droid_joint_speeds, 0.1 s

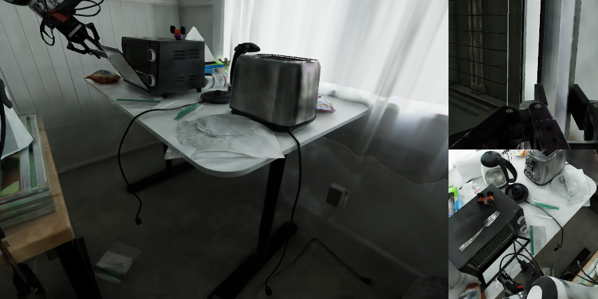R joints 36 0 25 -144 -70 139 26, 328 387 149, 64 -7 -76, -76 -7 -64, 26. Camera 119 -658 250, 56 67 -48, 78 -63 3

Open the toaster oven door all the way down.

[0.17, 0.33, 0.15, 0.00, -0.31, -0.46, 0.64, 0.71]
